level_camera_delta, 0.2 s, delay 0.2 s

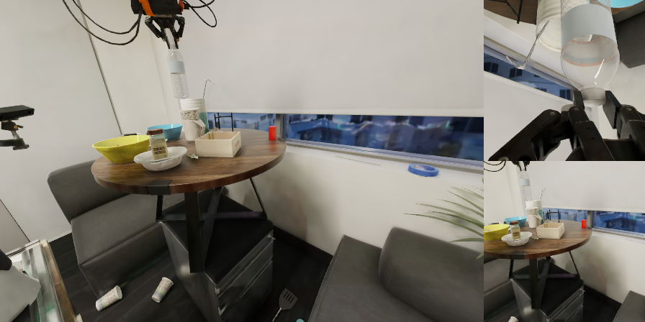R -264 -208 775, -9 69 72, -99 0 -13, 27. Camera 190, -2 36 93, 100 5 0

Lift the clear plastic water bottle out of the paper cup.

R452523447497498500473
